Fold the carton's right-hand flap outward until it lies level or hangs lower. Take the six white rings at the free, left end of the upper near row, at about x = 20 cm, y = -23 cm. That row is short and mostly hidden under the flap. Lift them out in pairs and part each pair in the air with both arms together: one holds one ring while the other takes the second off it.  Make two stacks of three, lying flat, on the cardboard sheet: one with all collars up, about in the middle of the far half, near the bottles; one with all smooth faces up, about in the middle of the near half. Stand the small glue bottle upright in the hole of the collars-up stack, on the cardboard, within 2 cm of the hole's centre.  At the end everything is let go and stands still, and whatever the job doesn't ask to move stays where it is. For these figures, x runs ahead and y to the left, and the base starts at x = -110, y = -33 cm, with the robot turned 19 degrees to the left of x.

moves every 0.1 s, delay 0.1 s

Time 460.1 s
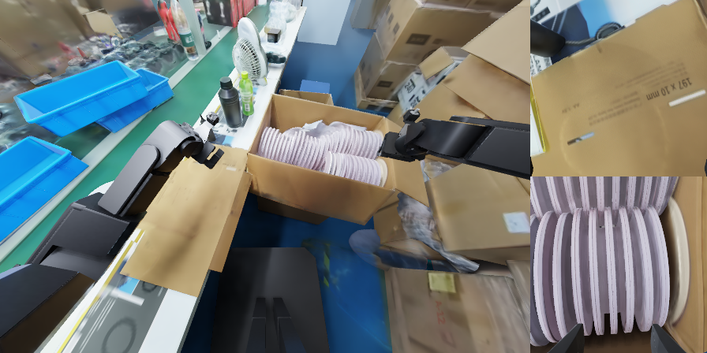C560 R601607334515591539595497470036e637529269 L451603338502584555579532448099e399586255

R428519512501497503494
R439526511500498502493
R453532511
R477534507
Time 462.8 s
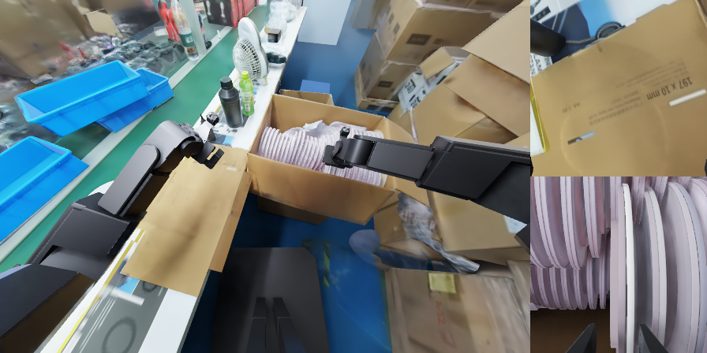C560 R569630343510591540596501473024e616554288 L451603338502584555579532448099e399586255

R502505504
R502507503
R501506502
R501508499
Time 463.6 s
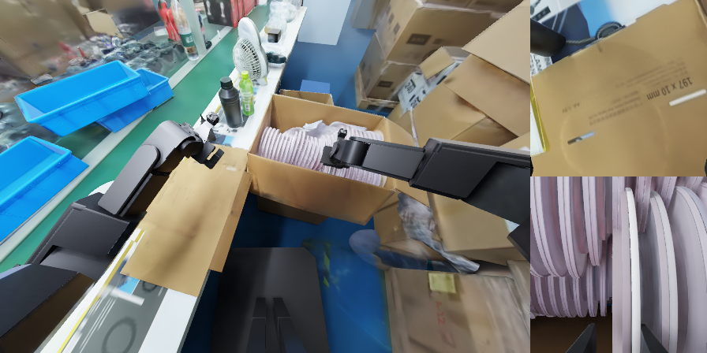C560 R569633345510591541596501473024e614556288 L451603338502584555579532448099e399586255

R500509498
R499509498
R500509499
R500507499
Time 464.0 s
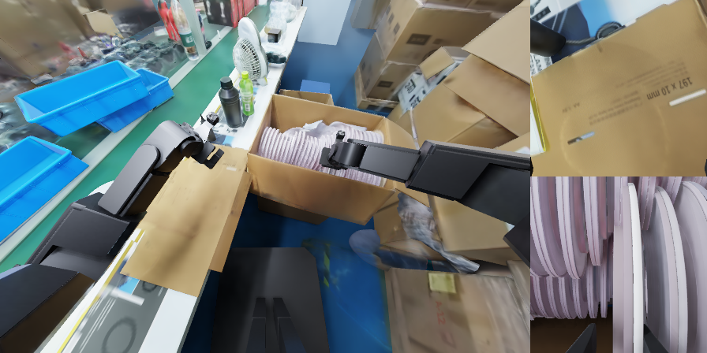C560 R568636346510591541596501473024e613557289 L451603338502584555579532448099e399586255

R501504498
R501502498
R500502498
R501502498
R500502498
R501501498
R500501499
R500501499499500500477
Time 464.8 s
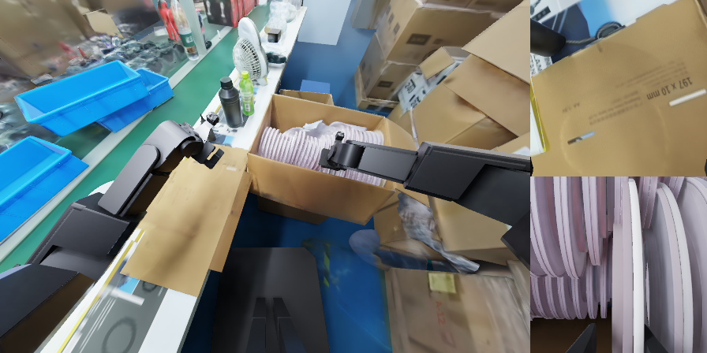C560 R568637345511591540596501473024e613558289 L451603338502584555579532448099e399586255

R500501499499500500477
R499500500500500500491
R499500500500500500493
R499500500500500500493
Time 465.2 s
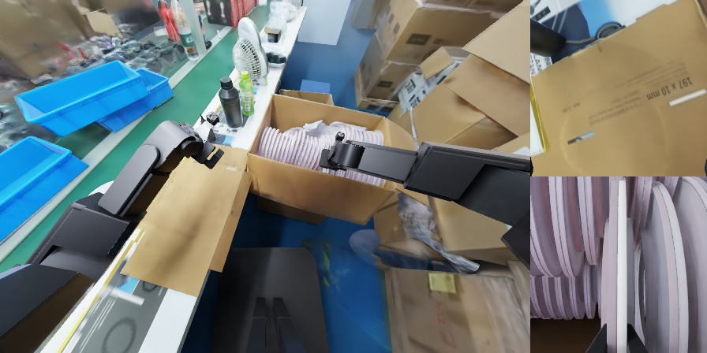C560 R569637345511591540596500472008e613557289 L451603338502584555579532448099e399585255

R499500500500500500493
R499494502 L500501499
R499487503 L501501499499501500500
R498474505501500502493 L502501497497502499500
R497460508502499504493 L502501496496503498500e489487506
R497450511503499507493 L501499496495504498500e485481509
R496446514504500508493 L496498495495505501500
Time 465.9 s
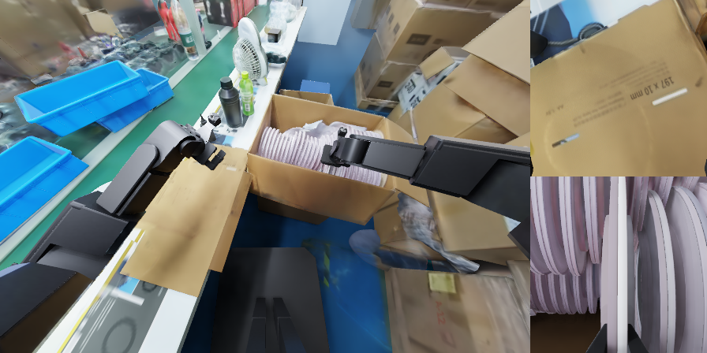C560 R568630346509592539596502473008e615554289 L454604336507586550578526443099e398584256

R497443516506501512493 L499499493493505500500
R493438517508500517493 L504500489491506498500
R488439517511499524493 L503495489492506498481e483475510
R481442516513498528493 L501493487492506498481e480469511
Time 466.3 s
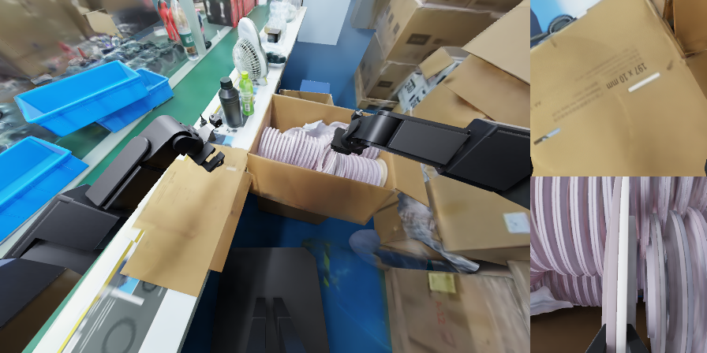C560 R569613349495591541593519470009e623547284 L457604331516591539574515434095e394579258

R478452513513498530492 L497486486493507501473
R470456511514497531491 L505482484492506498484
R462463510515496532488e503534474 L508478487495505498477e490477511
R467479505512498530489e497544474 L506476490497505499487e487471512
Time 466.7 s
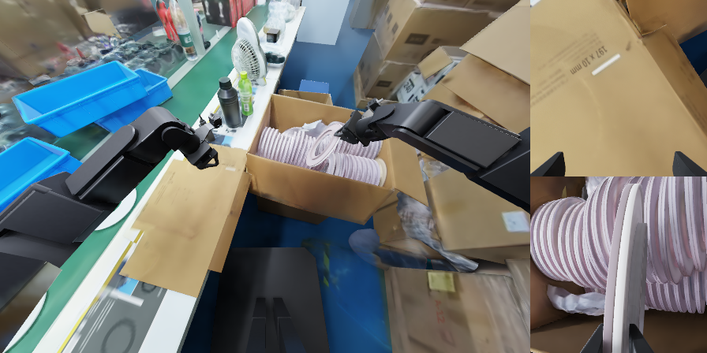C560 R562598354460574554577559477011e630551272 L458599325522594524569503427059e389571262

R473505496506502528493 L499478490499504502484
R470511492505502528493 L502482491499502500491
R459508488507502528493e475558473 L504484491499503499488e492479507
R451511481506502528493e464566470 L500484495500502501494e490474507
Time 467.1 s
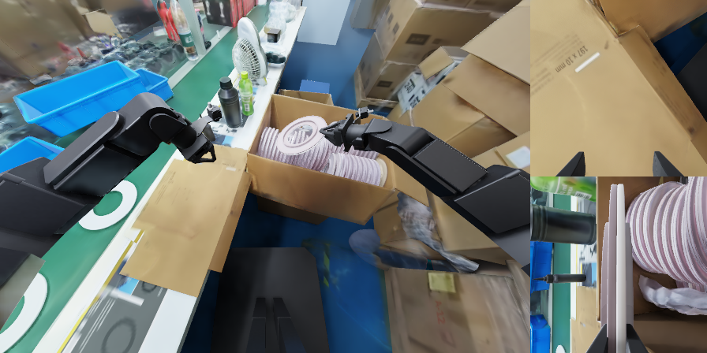C560 R548597352435544562547587488008e626568262 L461591321525595520565499424037e386563265

R444515471506501527493 L497488496500501502493
R446516465505500523493 L500492496
R452516462504501517493 L501495495e494482504
R452518460502501513493e460539465 L500494497e492477505
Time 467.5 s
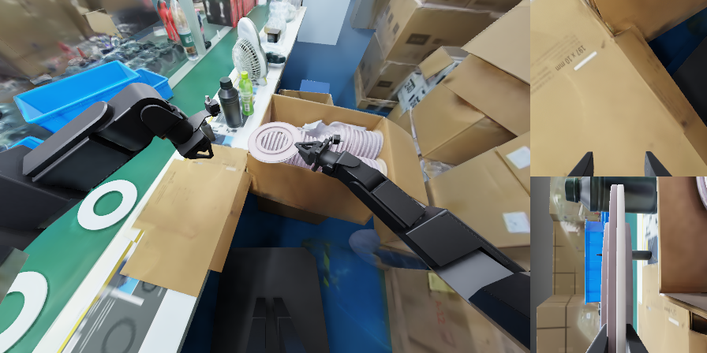C560 R525601339425512565513599497008e612590250 L461587320525595519565498424029e384557267

R447520458500499508493e460534469 L495496498501501503500
R445517460499500507493 L498499498
R451512466501500504493 Le495483503
R456512469 Le494478504
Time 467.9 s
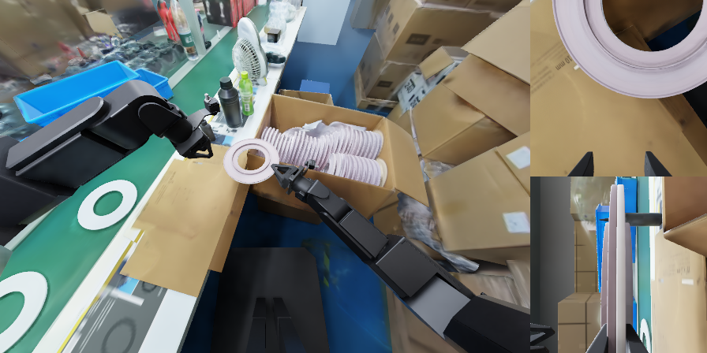C560 R504609323424503565503600499008e597603239 L461586319525595519564499423029e383552269

R464514474 L494499499
R472513479
R483507488 Le497482504
R489504493 L501502499e497478505
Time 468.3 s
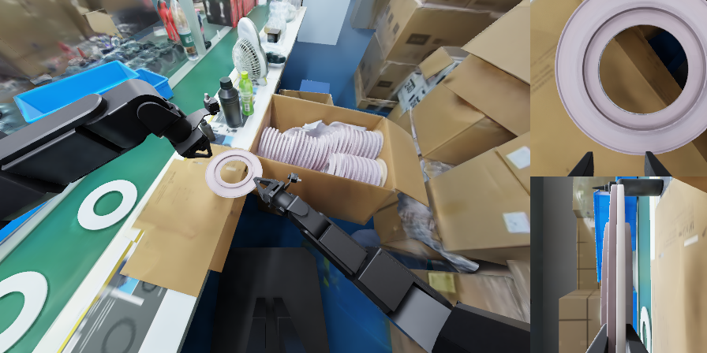C560 R491614313424502565501600498008e588607235 L461586319524595519564499423029e382547270

R495502497 L496501499
L499500501
hold
hold
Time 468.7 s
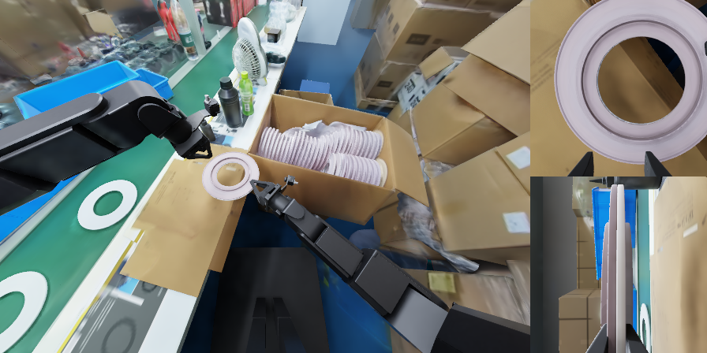C560 R489615312424502565501600498008e587608234 L460586319523595519564500423029e381543271

hold
hold
hold
hold
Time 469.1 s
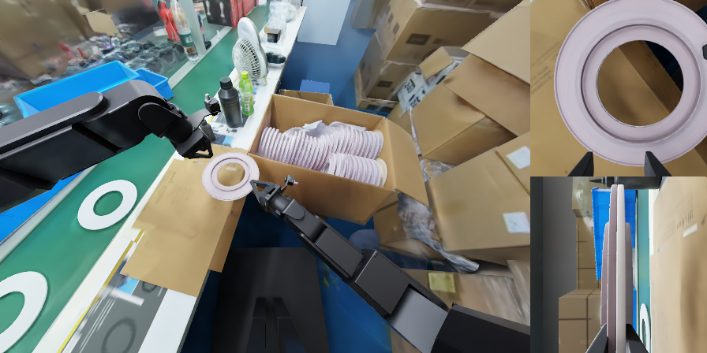C560 R489615312424502565501600498008e587608234 L461586319524595519564500423029e381542271

hold
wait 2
L499503503499500502500
L500506507497500503500
L501514517493500507500
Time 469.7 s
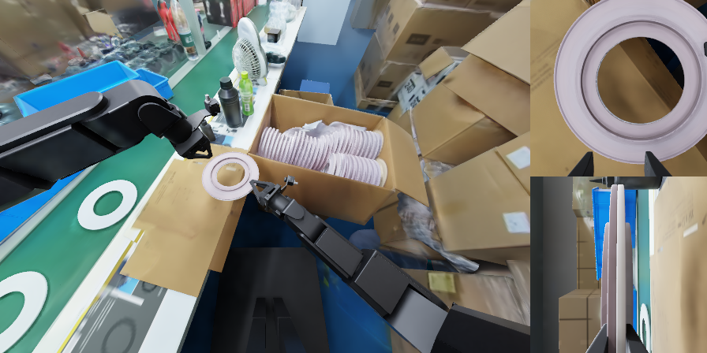C560 R489615312424502565501600498008e587608234 L460586319522596518564500423029e382541272

L503522526489499509500e523492537
L508535532487499510500e531492545
L501544534487499514500
L501548524491498508500
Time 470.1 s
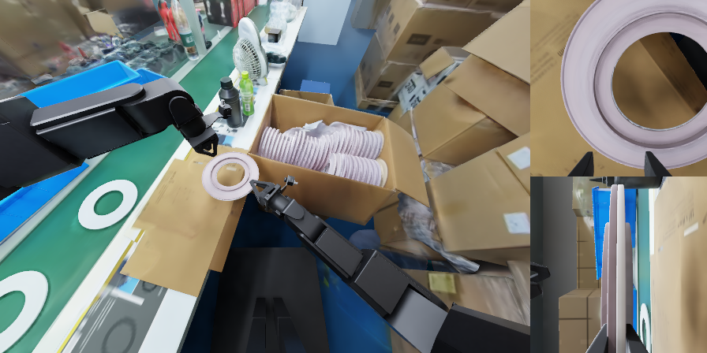C560 R489615312424502565501600498008e587608234 L460595327509600503563497423029e388539283

L501546514496499504500
L498538503497499502500e511501510
L499533500497498501500e510497511
L501520501
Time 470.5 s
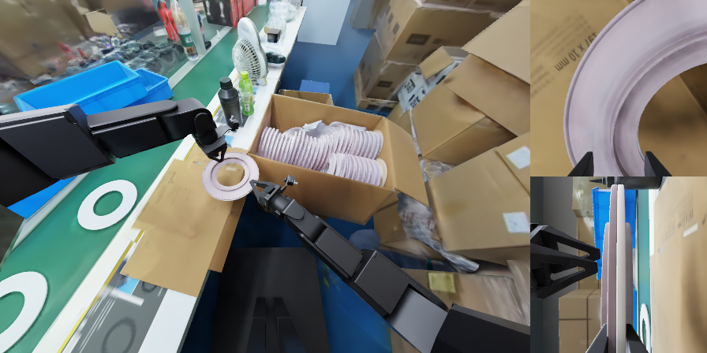C560 R489615312424502565501600498008e587608234 L460611331504600497564495424029e395542289

L504512506
L505512504
L505512502e509497509
L504511500e508496508
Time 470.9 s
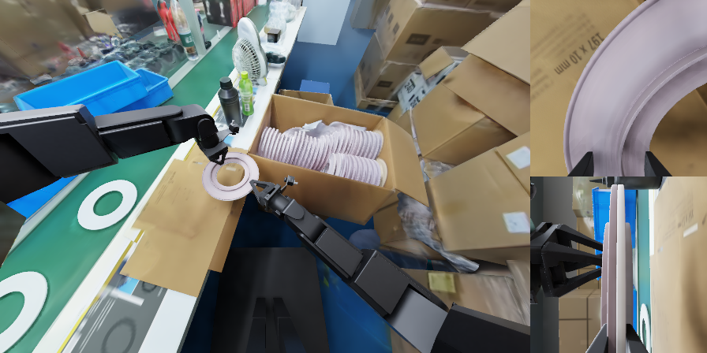C560 R489615312424503565502600498008e587608234 L460615332504600498565496424029e396541290

R500497501 L503506499499502502500
R500496502 L504504502
R500496501 L504504501
R500497501 L504504501500500501471
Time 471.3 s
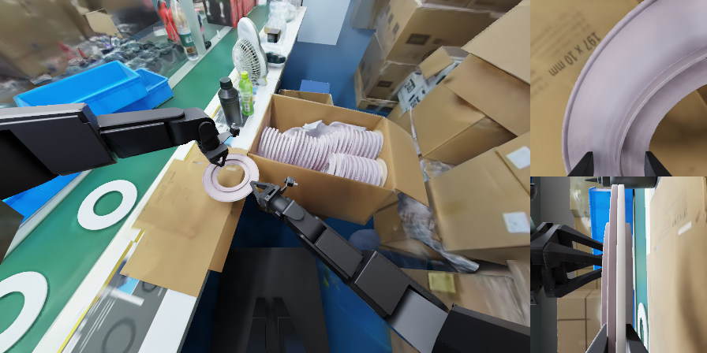C560 R489616311424503565502600497008e587608233 L460616331504600497565495424029e397540291

R500497501 L504504501500500501471
R500497501 L504504500499501500485
R499497500 L500503500499500500494
R500497500 L499502502500499501493
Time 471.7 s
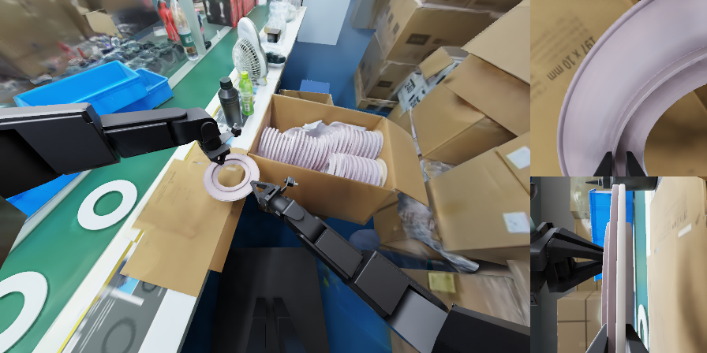C560 R489616312425503566502600497008e587608233 L461616332503600497564496423008e398540292

R500497500 L499502501500500500494
R500497500
R500497500
R500497500
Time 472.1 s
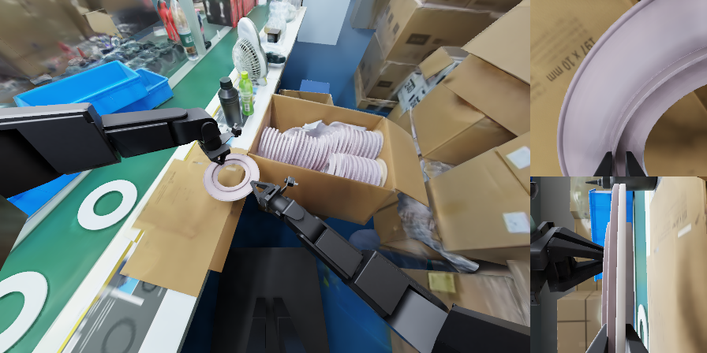C560 R489616312425503566502600497008e587608233 L461617332503600497564496423007e398540292

R500497500
R500498500
R500498501
R500498501
R500498501
R500498501501500501509 L499492501
L499484501
L495485505
R500505501 L492490509
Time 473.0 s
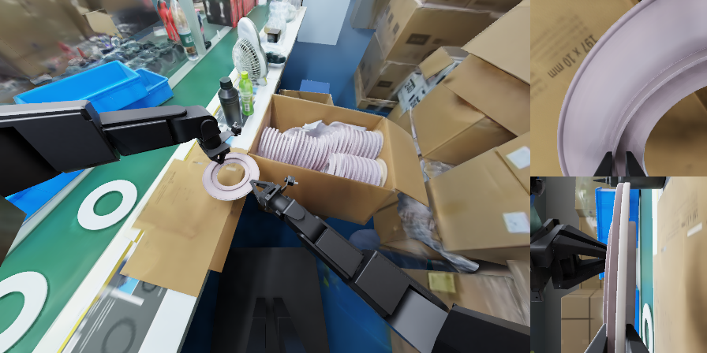C560 R489613312424500565500600499009e587608234 L461615332503600496564495423007e398539293

R501509500 L483494514e497484501
R501510500 L475494521e496481501
R501510500 L465492526502497503494
R503512499498501498500 L459496528502494504494
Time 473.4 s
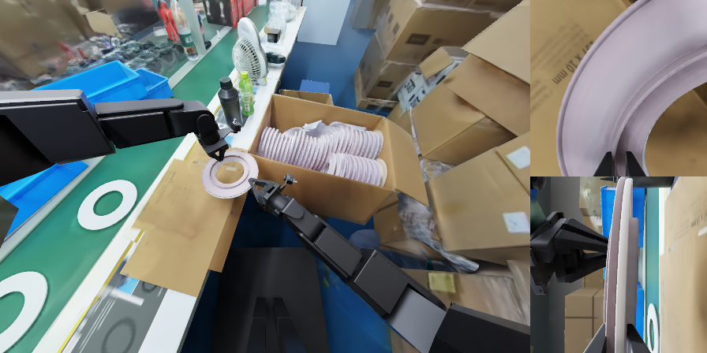C560 R487611312424499565499600500010e586608234 L460613334506600494559492419007e398535294

R505515498497501497500 L451497531504492504494
R505515498497500497500 L450497529504493504494
R510512494498500498490 L458500519502496503494
R515510490498501499493 L466502518503498503494
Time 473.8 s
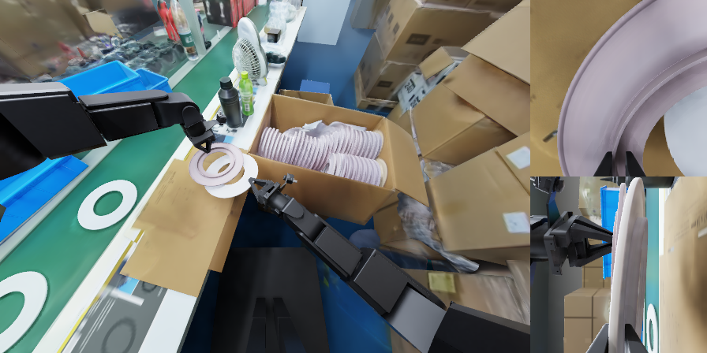C560 R488612312424499565500600500006e587608234 L445613344502600497563496423007e396532292

R528511480 L469506515503498502494
R537507475 L471511512
R539510476 L477526508
R534511482 L483540504
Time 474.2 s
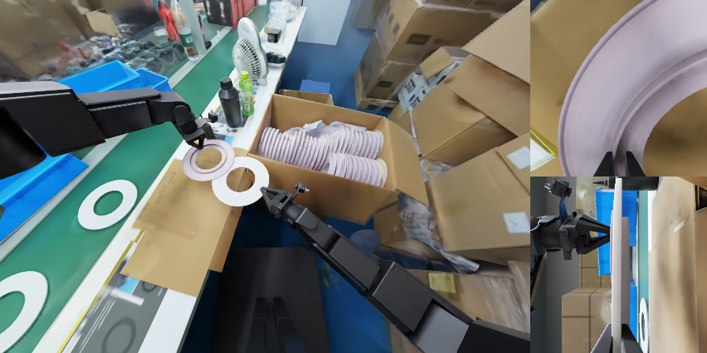C560 R500616305424501565501600499004e595605227 L436617350501600501564500423007e397533293

R522508490 L493545497
R514507494 L502540496
R506505497 L503523500
R503506498 L500513500
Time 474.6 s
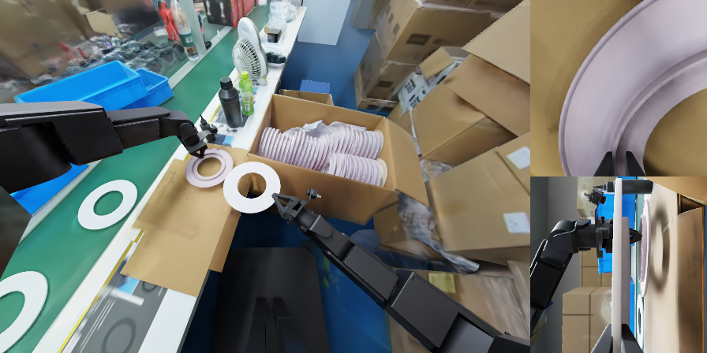C560 R507618301424500565500600500004e602601222 L433632350500600500565500424007e400540295

R502505499 L500506499
R502504499 L502503498
R502504499 L504502498
R501504499 L504501499
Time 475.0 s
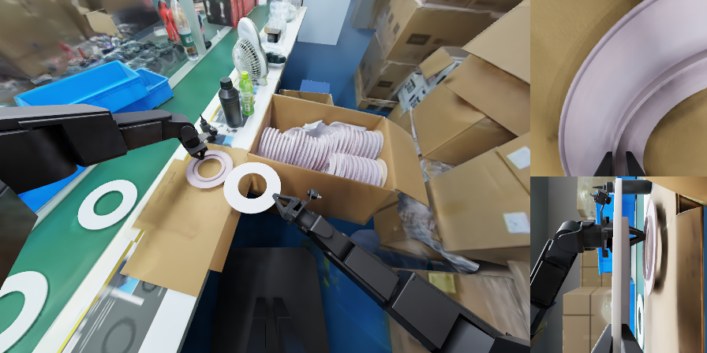C560 R508618301424500565500600500004e602601222 L432634351499600501566501425007e402541295

R501503499 L504501499
R501503500 L503501499
R501502500 L502500499
hold
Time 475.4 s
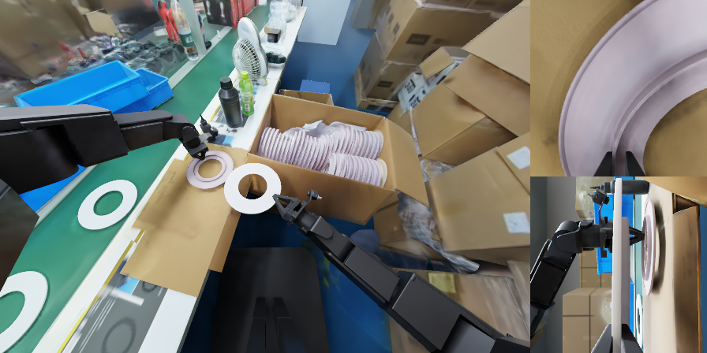C560 R508619301424501566500600499004e602601222 L432635350499600500565500424007e402541295

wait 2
L501503500
L502505501
L502507501
L501508501
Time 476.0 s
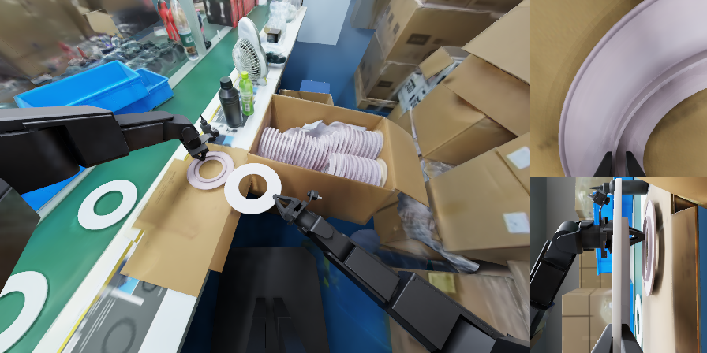C560 R508619301424501566500600499004e602601222 L433636350500600500564500424007e402542295

L498508501
L498510501
L500500500500500500494
L500500500
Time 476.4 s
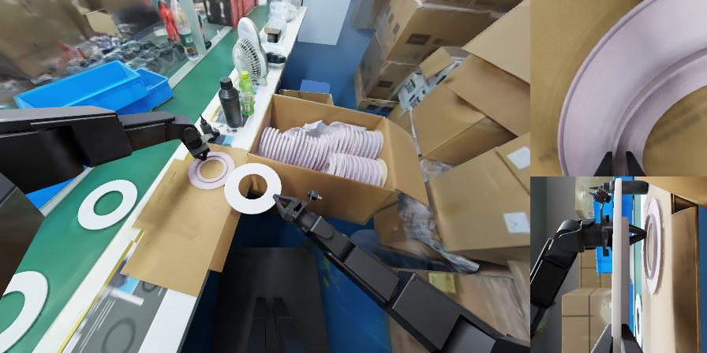C560 R508619301424501566500600499004e602601222 L434636351501600501564500423007e403542296

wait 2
L500501500500500500515
L500501500500500500515
L500501500500500500512
hold
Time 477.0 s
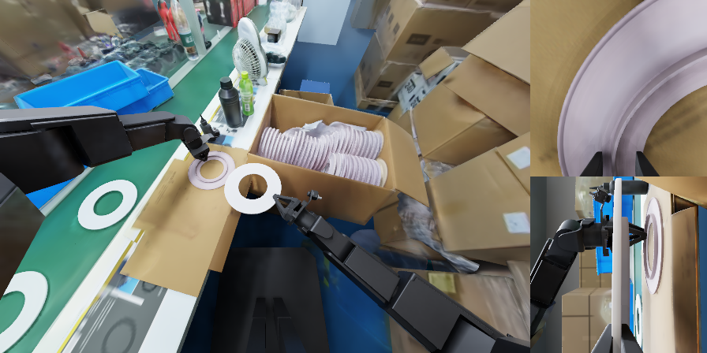C560 R508619301424501566500600499004e602601222 L434636351500600501564500423019e403542296

hold
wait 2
L499495500
L499489500500499501500
L505474498500499501510
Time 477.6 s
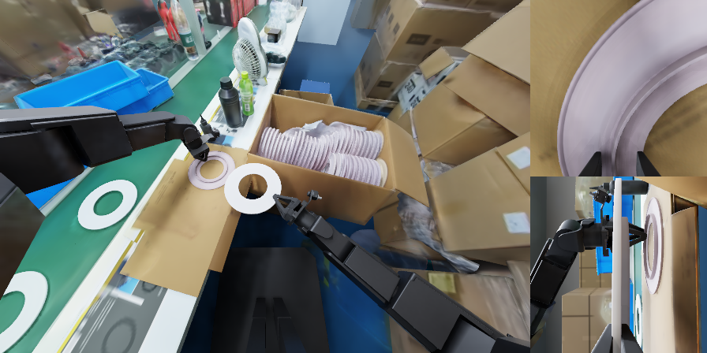C560 R508619301424501566500600499004e602601222 L433636351499600500564500423020e403542296

L512460495501500499510
L523452489502501498522
L534452480502500498517
L551460470501503497523
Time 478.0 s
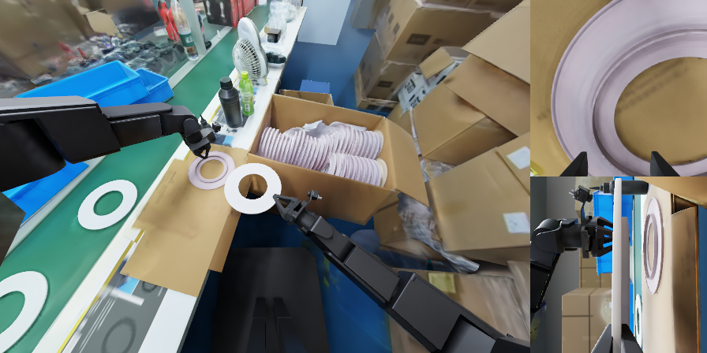C560 R508619301424501566500600499004e602601222 L439624347496600499567502426040e399537294

L558465466501505496516
L558473465501504497523
L559478465501504497516
L559489467500505497510
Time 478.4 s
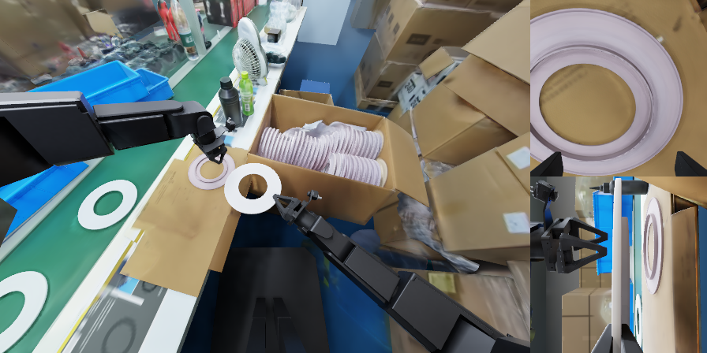C560 R508619301424501566500600499004e602601222 L457614335497600499568502427068e399536294

L556497469500505497500
L541505475500504498500
L530510478499504499500e520504513
L516514488e515500510
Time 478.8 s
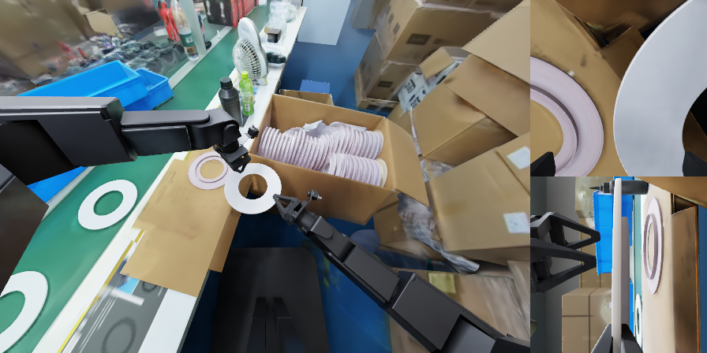C560 R508619301424501566500600499004e602601222 L476613326500600500566501425073e407539299

L507517493
L501513500
L499514502
L498513501
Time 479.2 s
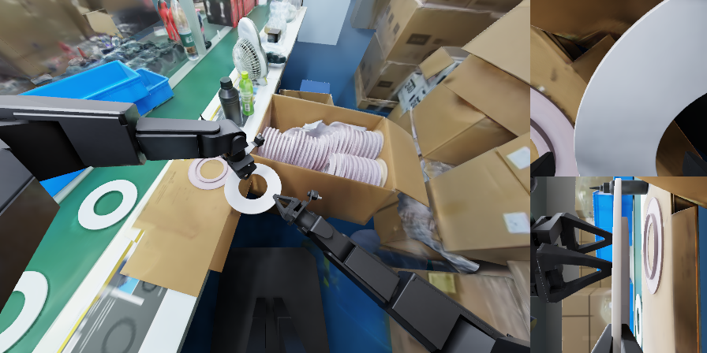C560 R508619301424501566500600499004e602601222 L479619324500600500564500423073e410541301

L499511500
L499506501e503497503
L499503501e503496503
L498500501
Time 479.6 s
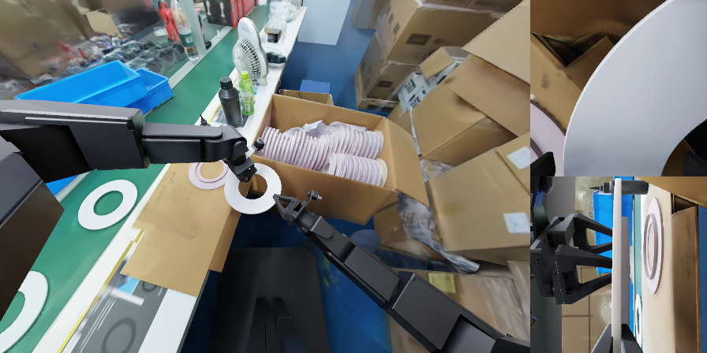C560 R508619301424501566500600499004e602601222 L479623322500600499564500423073e411542302

L499496505
L500496506501499500460
L500496505501499500460
L500498504501499500460
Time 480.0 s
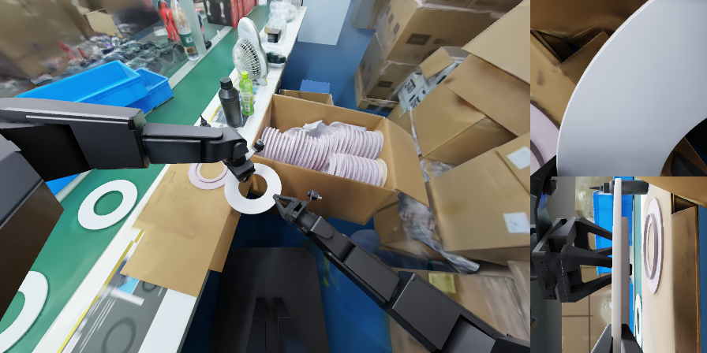C560 R508619301425501566500600499004e602601222 L478623323499600499564500424055e412542302

L501499501501500499460
L501499501500500499460
L500499500500500500460
hold
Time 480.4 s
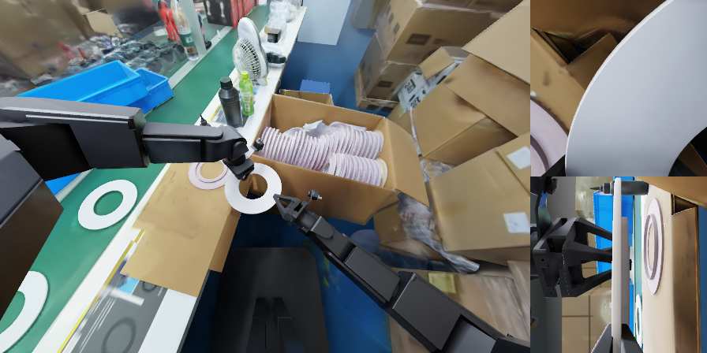C560 R508619301425501566500600499004e602601222 L478623323499600500565500424051e412542302

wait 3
R499500500500499500523
R499500500500499500523
R500500501501500500517
L500503498
L500503497
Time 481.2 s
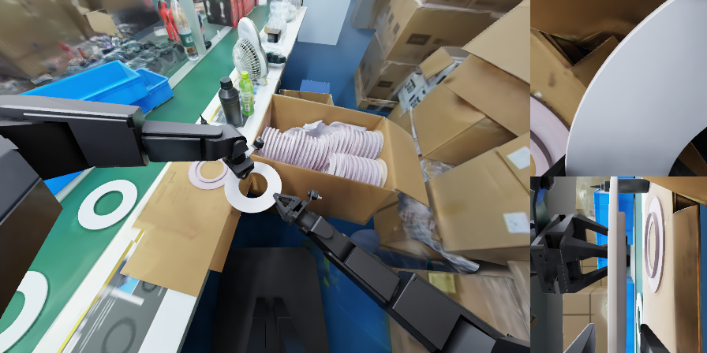C560 R508619301424500565500600499025e602601222 L478622324499600501565501424051e412541302

L500503497
L500502498
R504499496 L494502500
R508497491 L487501501
R518491483 L468501502
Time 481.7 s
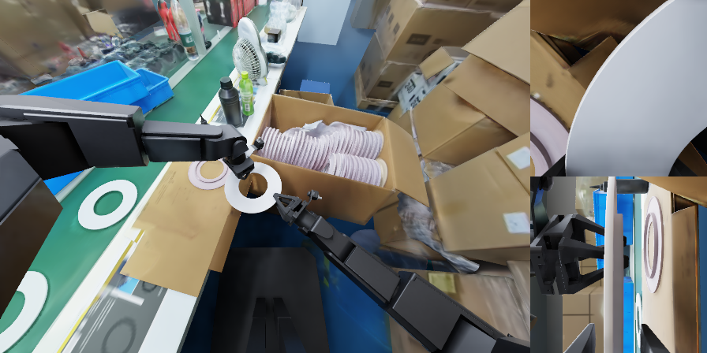C560 R509619300424501565500600499025e604600221 L478622324500600500564500423051e410541301

R525486477 L449502503
R527480491499500497500 L435502491500497501490
R525476507498500493500 L433502478
R526467529499500486500 L437503462
